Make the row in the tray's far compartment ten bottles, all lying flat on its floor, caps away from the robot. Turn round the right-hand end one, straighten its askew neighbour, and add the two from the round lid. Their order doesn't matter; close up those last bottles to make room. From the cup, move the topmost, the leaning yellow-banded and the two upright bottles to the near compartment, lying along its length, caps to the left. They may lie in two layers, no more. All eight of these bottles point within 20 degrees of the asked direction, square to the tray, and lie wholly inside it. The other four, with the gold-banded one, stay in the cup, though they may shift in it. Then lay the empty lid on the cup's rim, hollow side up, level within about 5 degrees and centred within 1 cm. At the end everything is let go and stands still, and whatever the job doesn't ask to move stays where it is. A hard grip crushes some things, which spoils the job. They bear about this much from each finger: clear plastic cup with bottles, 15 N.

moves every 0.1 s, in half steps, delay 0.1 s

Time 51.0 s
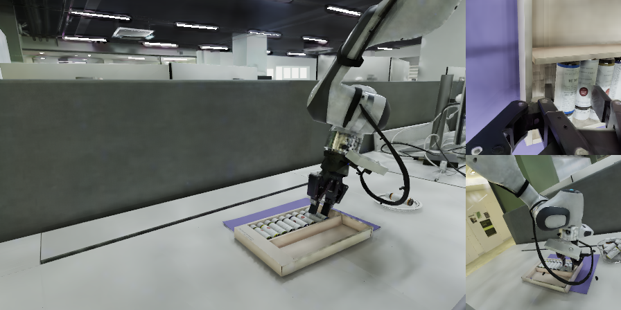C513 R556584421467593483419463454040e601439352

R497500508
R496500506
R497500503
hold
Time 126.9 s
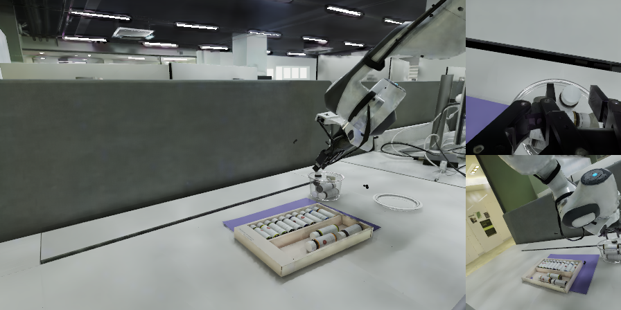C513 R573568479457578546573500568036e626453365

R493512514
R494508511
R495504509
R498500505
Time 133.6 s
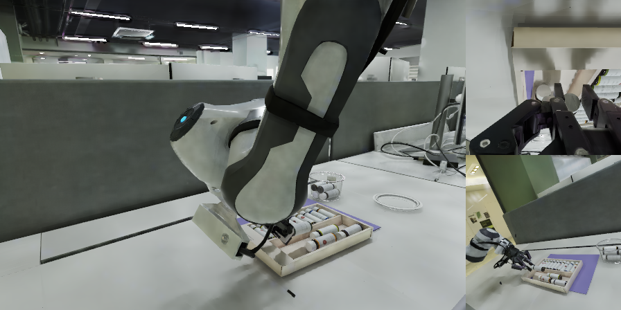C513 R526578383547578541445490583021e554446291

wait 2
R498502501499500498490
R498506501
R496514501497500497490
R494522502496500495490
R494528502
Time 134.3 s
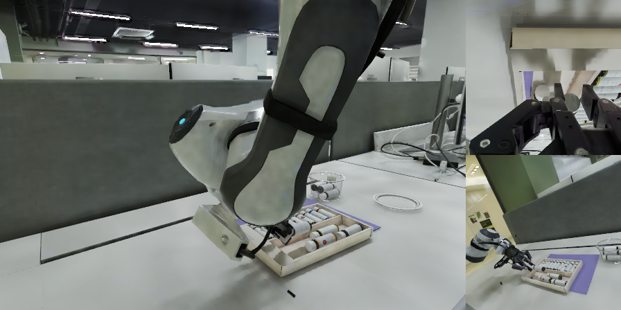C513 R526578383548577542444490582021e553447291

R494532500
R493530499
R494524496
R498518490
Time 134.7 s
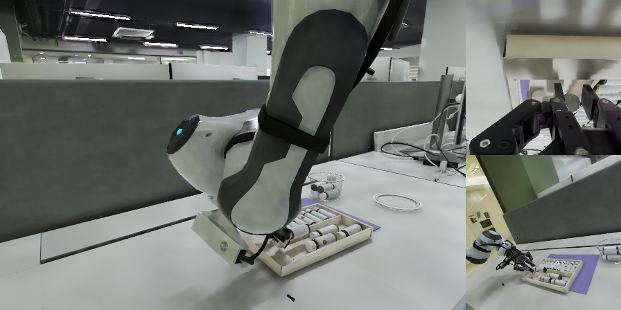C513 R525581384549576542443492582021e551450292

R503514486
R503514486495502504490
R501512487495502504490
R501512487495502504490
R501512487495502504490
R501512487495502504490
R501512487495502504490
R502510488497502503514
R501506493497502503507
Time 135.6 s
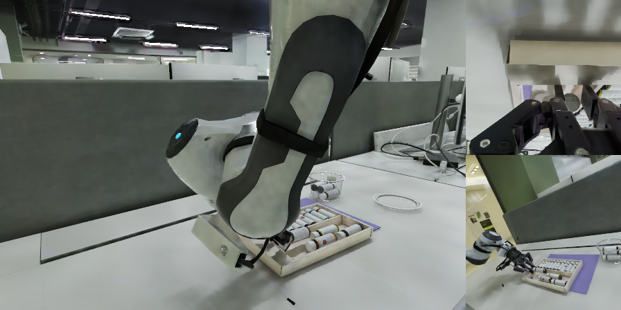C513 R526582383550576541443492582021e551451292

R500504496499502503507
hold
hold
hold
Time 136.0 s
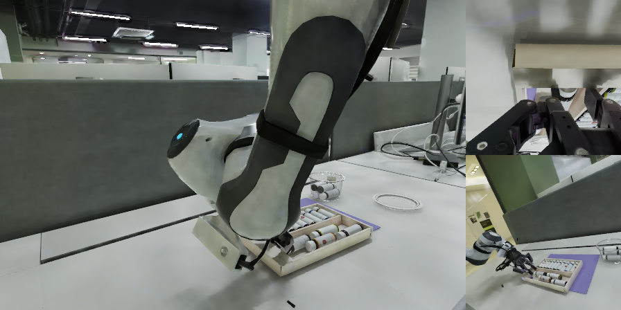C513 R526583383550577540444492583028e551451292

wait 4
R499494496
R495488493
R489472483
R481456475498498501500
R498436486491492499500
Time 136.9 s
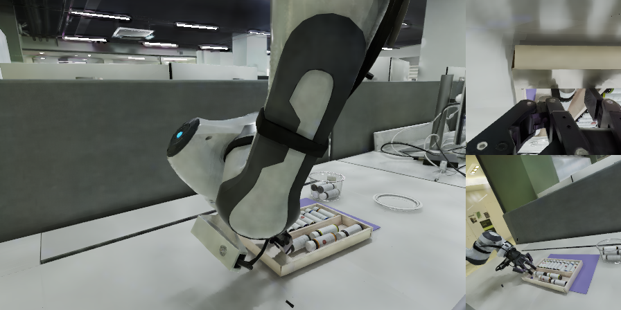C513 R525583382549578540444492583028e552450293

R518420497484486498500
R567414531473474498505
R612416563465464499505
R643432589460456501500
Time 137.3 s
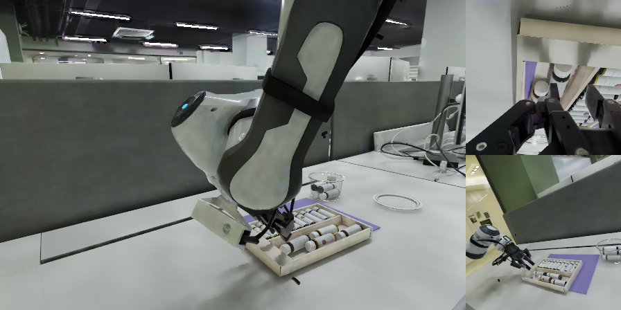C513 R527574384545581537438499578031e557442295

R662446599457452505500
R664458598457448506500
R658464594458444508500
R650472589459442510500
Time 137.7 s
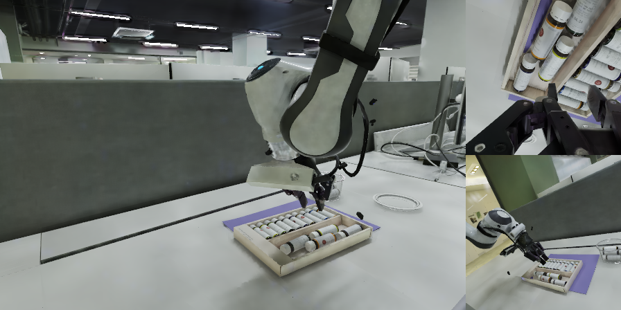C513 R550567402536589529422512561033e570430309

R643478589461442511500
R641484592464442512500
R639490595465442514500
R638498597467440515500
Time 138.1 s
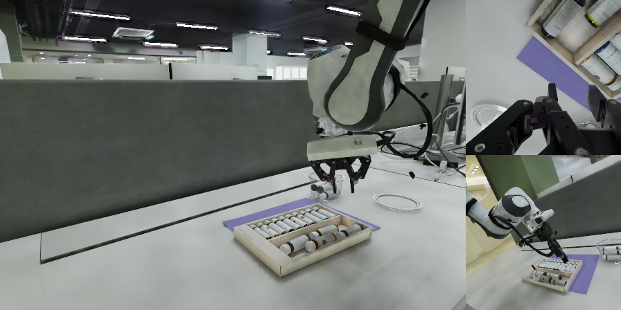C513 R574565417524595519407517534033e586424324

R636504603470440516500
R634518608473440517500
R631532607473440517500
R611554593474446515500
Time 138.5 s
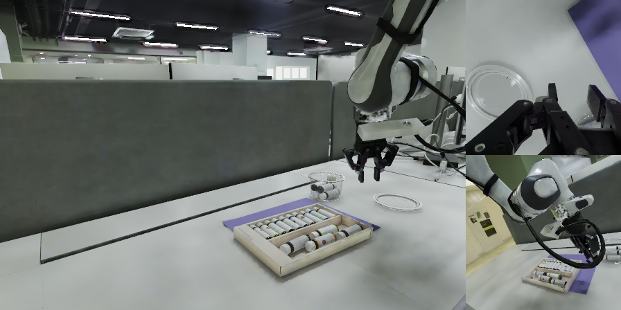C513 R597563432511599511401510503033e603424337

R589572583476450514500
R549576558478462511500
R519572537483474507500
R497556520487484505500
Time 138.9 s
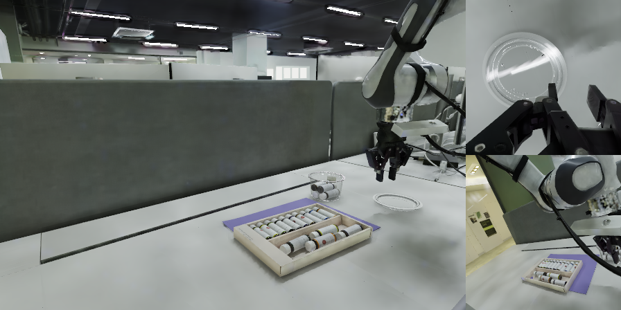C513 R613568443502600505402503480033e614430348

R487538510490492502500
R486526503490496502500
R491518499491498499500
R494516496491498499500
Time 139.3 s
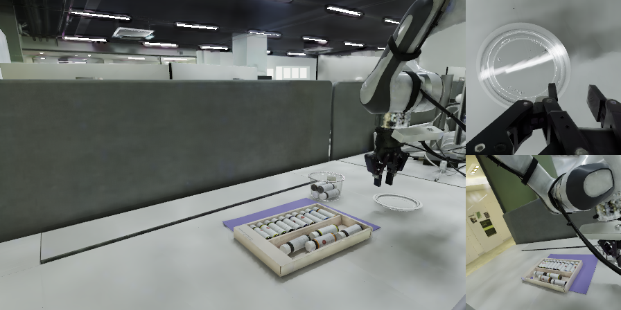C513 R612572446500600503403501475033e615434351

R496518495491498499500
R499518496494498500500
R497514499
R498510501
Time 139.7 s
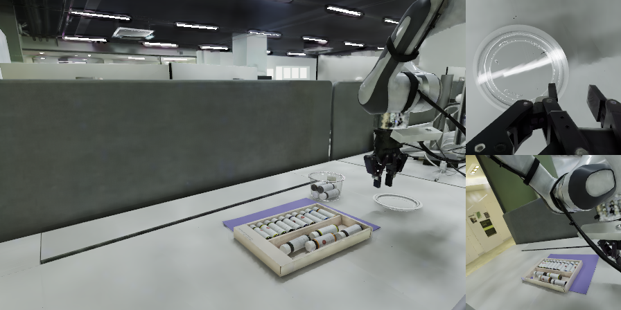C513 R612574445500600500403500474033e615435352

hold
hold
R500496500
R499496498
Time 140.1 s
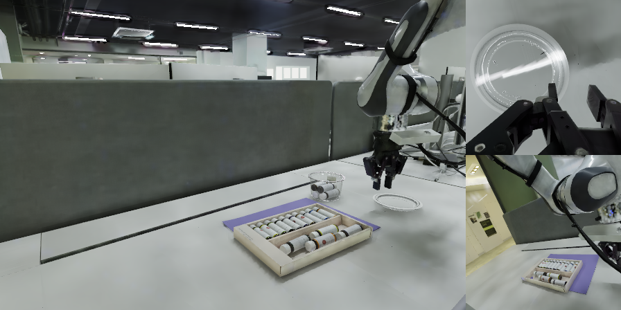C513 R612575445500600500403500474033e614436353

R501496497
R501496497
R501496497
R501496497
R501496497
R501496497
R501496497
R501496497
R501496497
R500496496
R500498496
R500500496
R502500495
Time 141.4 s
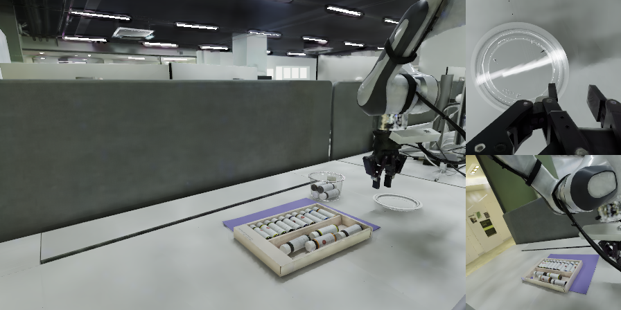C513 R612574446500600500403500474033e614436353

R500500496
hold
hold
hold
hold
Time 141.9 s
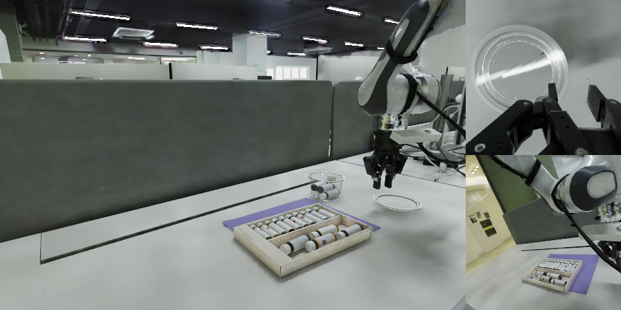C513 R612574445500600500403500474033e614435353

R501510502
R500518504
R501538508
R499558513
R500570515
R500576522
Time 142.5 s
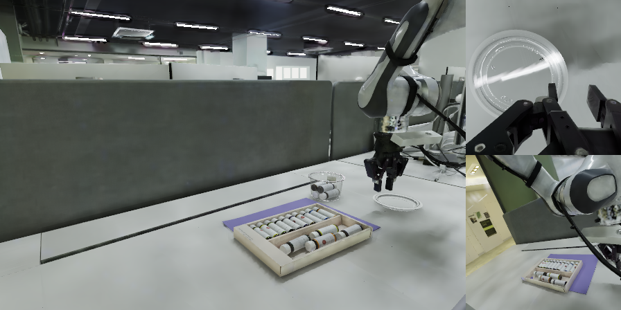C513 R612577443500600498403499474033e614436354

R499568529
R496558532
R496546532
R495536530
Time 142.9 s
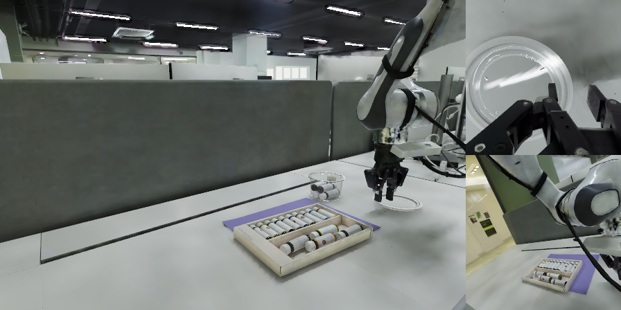C513 R613584443500600497403500474033e614440357

R496526523
R496522517
R495518515
R495518515
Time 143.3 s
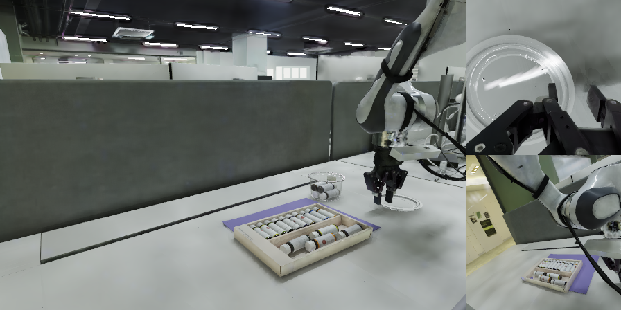C513 R612586443500600497403500474033e614442358

R497518514
R497518514
R498518516
R498516512
R499512509
R499506509
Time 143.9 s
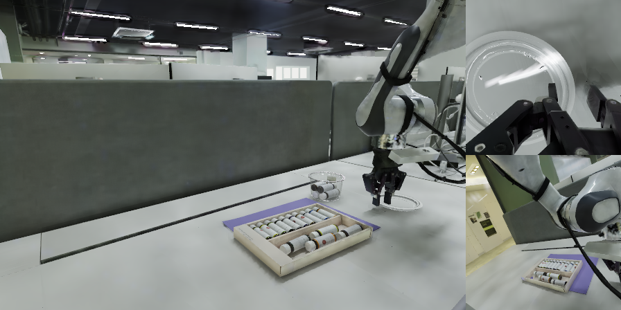C513 R612588444500600499403500474033e614443358

R501502508
R500498506
R500498506500500500467
R499498503499500498467
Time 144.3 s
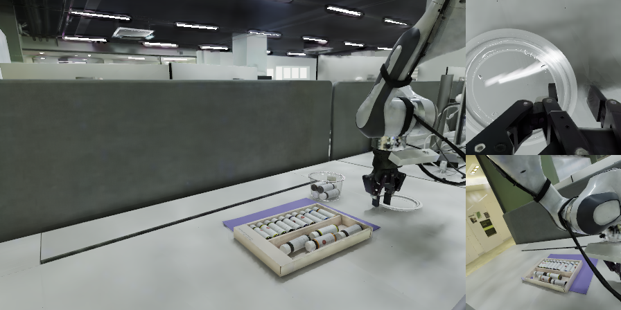C513 R612588445500600500403500474031e614444359

R498500501497500499471
R499500498497500499481
R499500496497500499490
R500500494
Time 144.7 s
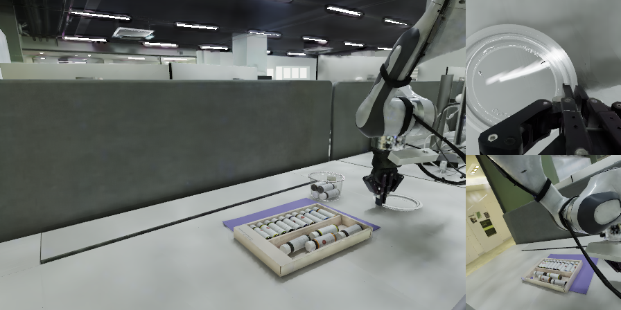C513 R612588446500600501403500474003e614444359

R500500494
R500500494
R500500494
R500502496
R500502496
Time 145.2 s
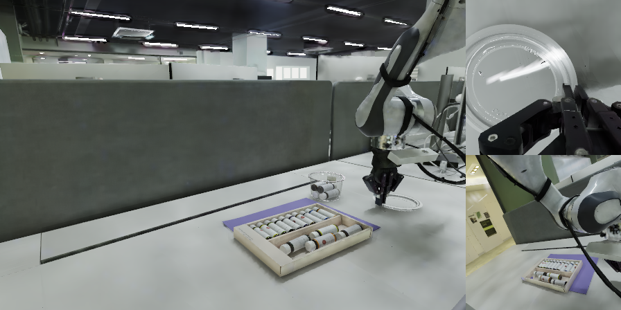C513 R612588445500600500403500474003e614444359

R500502496
R502496495
R502490495
R501470493
R499448492
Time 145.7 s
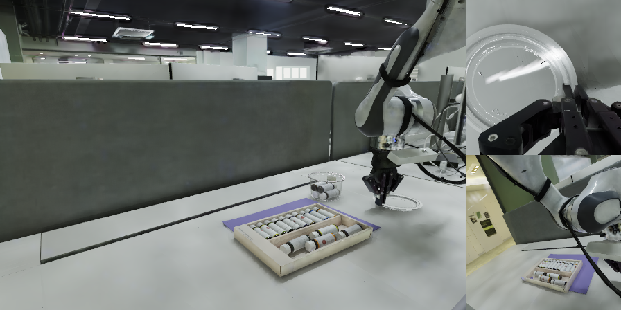C513 R612588445500600499403500474003e614443359

R481420501
R463396510
R425386528
R396386542
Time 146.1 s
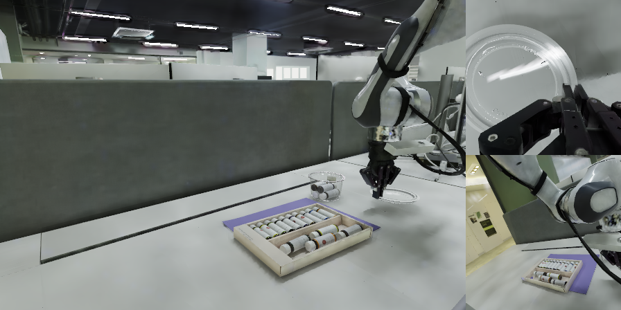C513 R608580446500600498404499473003e612440356

R369398555
R357412564
R354432572
R355450580
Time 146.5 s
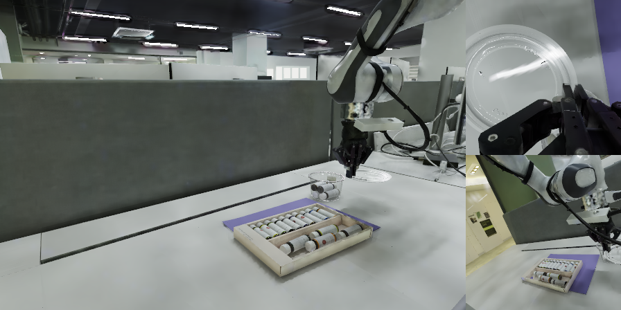C513 R587566452499600498404498473003e606438353

R374482579503504497497
R393508577503504497497
R432526562503504497497
R463532552
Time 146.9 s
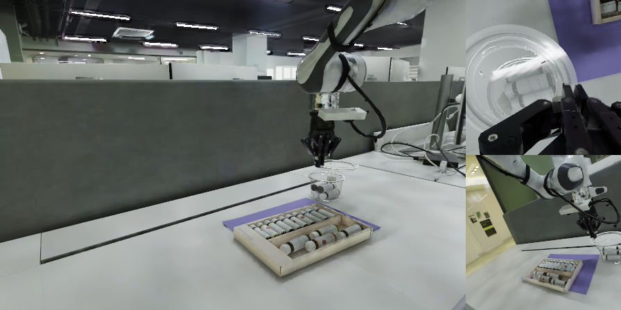C513 R566561459499600498404499473003e598445355

R488522539
R499508530
R503496525
R506488521
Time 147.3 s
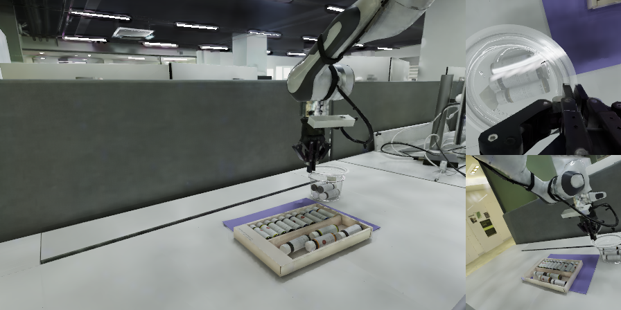C513 R562566462500600498404499474003e596452358

R506490515
R506494509
R503500503
R502504499
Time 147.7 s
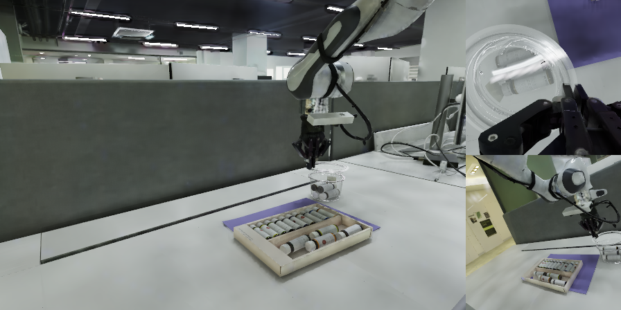C513 R563564465501600499403500475003e596452359

R499504498
R497502497
hold
hold
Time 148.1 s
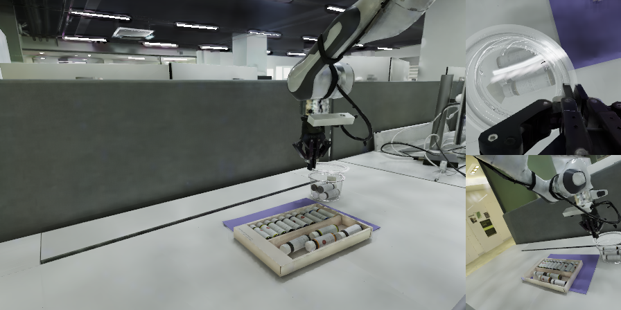C513 R563564465501600499403501475003e596453359

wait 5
R501502502
R501506504501500497497
R500514506
R499522509502500495497
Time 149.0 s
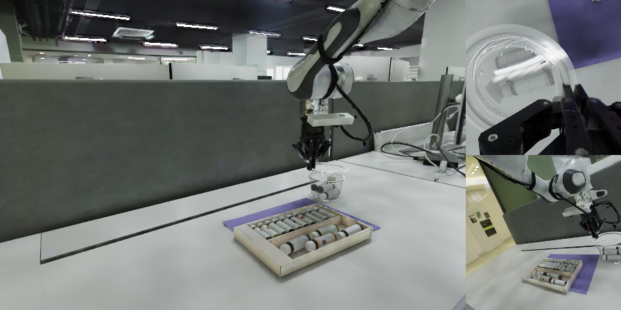C513 R563564465501600499403501475003e596453359

R497528510
R496530510
R496524510
R494518511
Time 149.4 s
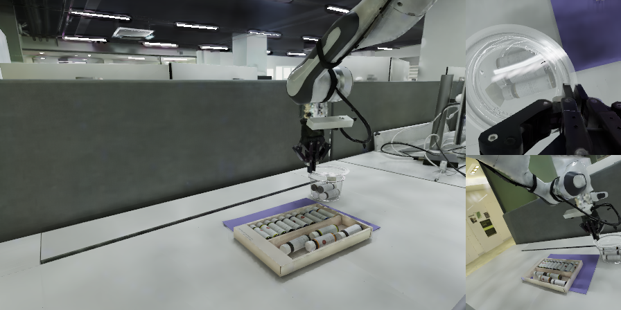C513 R564567465502600499403502475003e596455360

R496512506
R497508499
R497506499
R497506499
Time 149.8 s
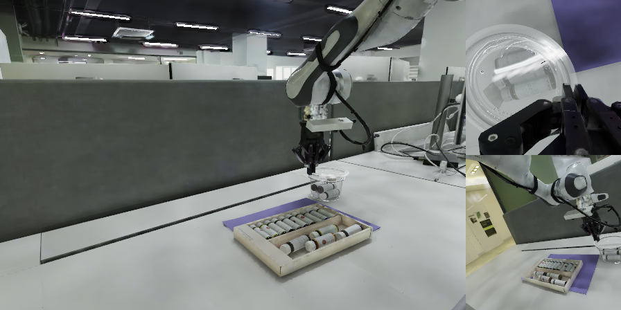C513 R563568465503600499403502475003e596456360

R497506499
R497506499
R497506499
R499506498
R502504499
R504502500
R504500500501500497522
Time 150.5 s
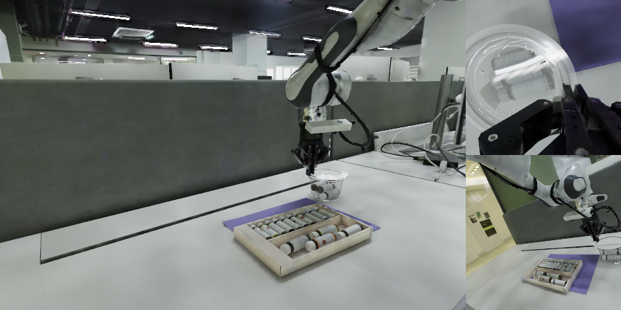C513 R563569465503600500403502475003e595456360

R504498500501500497522
R502498499500500500519
R500498500500500500509
hold
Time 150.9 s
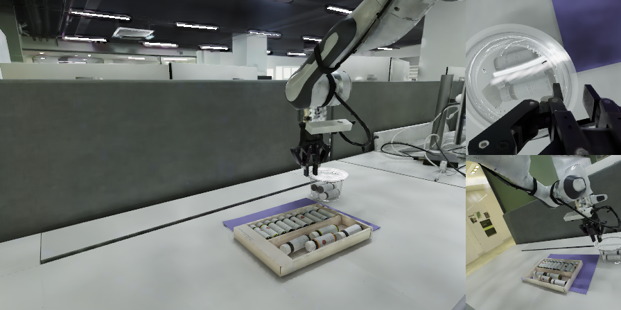C513 R563569465504600500403504475024e595456360

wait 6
R499492498
R500486496
R503464492
R506444487
R514414475497500499540
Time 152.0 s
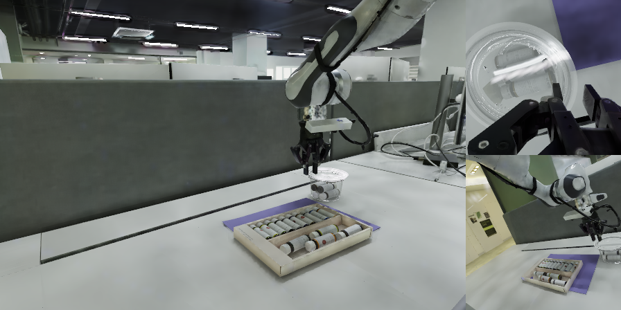C513 R563567466503600501403503475024e595454359

R522390463497500499540
R532376446495498498540
R540370432495498498540
R537392431495498498538
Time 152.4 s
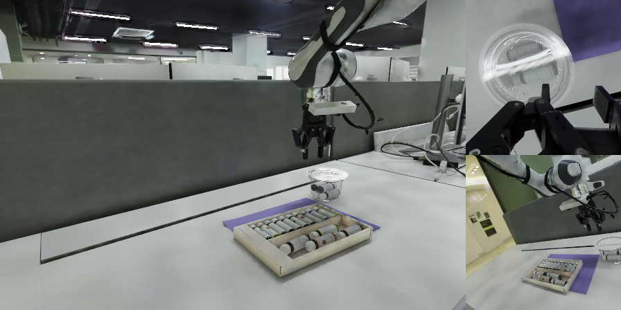C513 R565553465503600503403503476050e597445355

R532418435493498499529
R524454447493496499520
R515482462493496499511
R511498474495496498500
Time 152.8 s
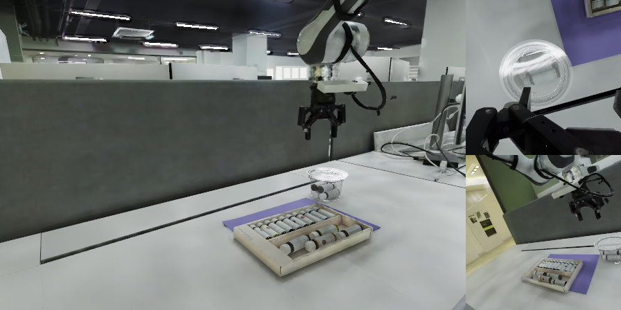C513 R569540459502600503403503477083e600435348

R508502482495494498500
R506502487497494497500
R504498490497494497500
R503496492
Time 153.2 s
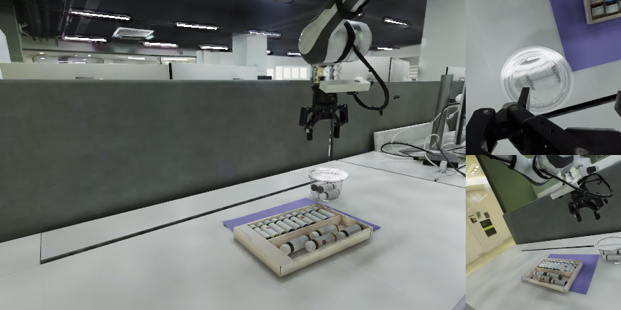C513 R569541457503600502403503476084e600434347

R501494493
R502496495
hold
hold
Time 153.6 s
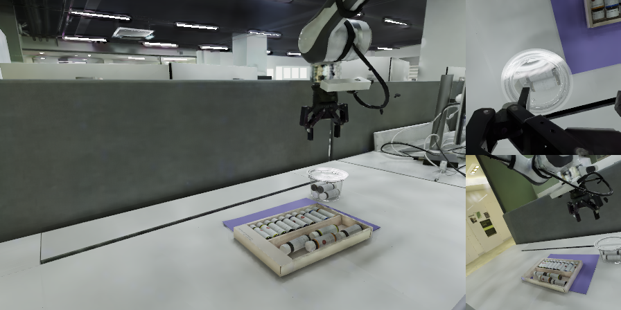C513 R570540456504600501403504474084e600433347

hold
hold
hold
hold
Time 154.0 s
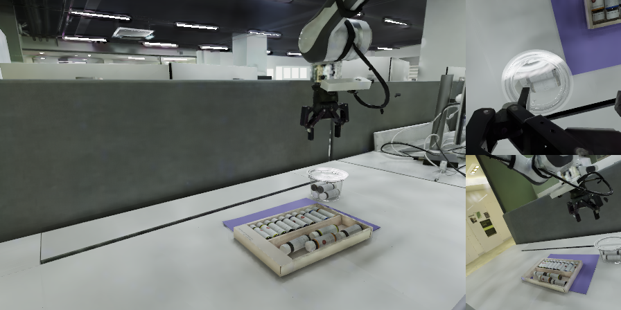C513 R570540456504600500404504474084e600433347

hold
hold
hold
hold
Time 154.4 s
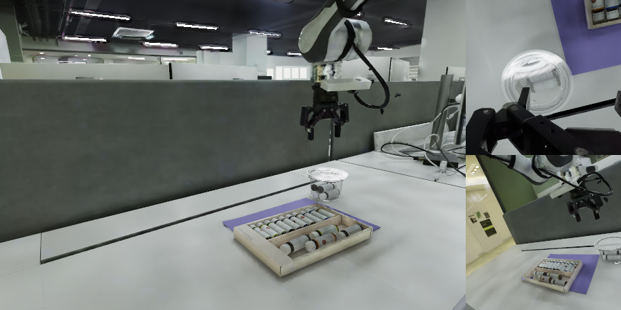C513 R570540456504600500404504474084e600433347

hold
hold
hold
hold
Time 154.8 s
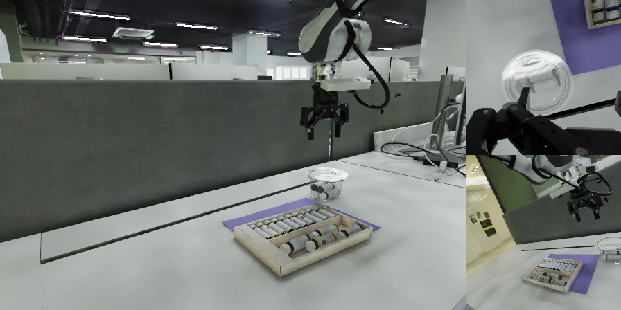C513 R570540456504600500404504474084e600433347

done
